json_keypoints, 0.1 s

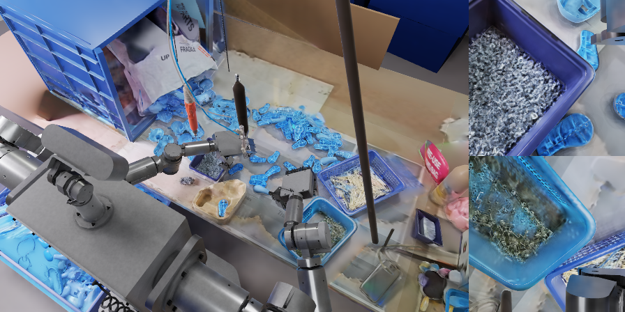R 485 -281 174, 2 -31 -95, -99 10 -6, 81, tips -59 -48 147, -83 -141 146, -59 -159 143, -6 -90 64. L 555 34 102, -5 21 -98, 97 -23 -10, 82, tips -59 67 139, -74 156 130, -54 185 130, -11 105 32. Camera -97 -384 1211, 49 31 -82, 52 -85 -1
{"right": {"points": [482.0, -243.7, 288.2, 535.0, -286.3, 177.2, 434.4, -276.5, 171.5], "thumb": [-58.7, -47.5, 146.7], "index": [-83.5, -140.6, 145.8], "middle": [-58.7, -158.7, 143.1], "ring": [-5.6, -89.9, 63.6]}, "left": {"points": [560.5, 9.3, 219.5, 603.9, 22.6, 97.4, 505.6, 45.7, 107.1], "thumb": [-59.2, 67.4, 139.1], "index": [-74.4, 156.4, 129.8], "middle": [-53.7, 184.7, 129.6], "ring": [-11.2, 105.1, 32.3]}}

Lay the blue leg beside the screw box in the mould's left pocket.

{"right": {"points": [482.0, -243.7, 288.3, 536.2, -286.5, 177.3, 433.4, -276.4, 171.5], "thumb": [-58.6, -47.9, 146.6], "index": [-83.3, -140.3, 145.7], "ring": [-5.6, -90.0, 63.9]}, "left": {"points": [562.0, 7.3, 215.0, 607.0, 20.4, 92.8, 505.9, 44.0, 102.6], "thumb": [-59.0, 68.1, 138.7], "index": [-74.3, 156.3, 129.8], "middle": [-53.6, 184.6, 129.6], "ring": [-11.2, 105.1, 32.4]}}
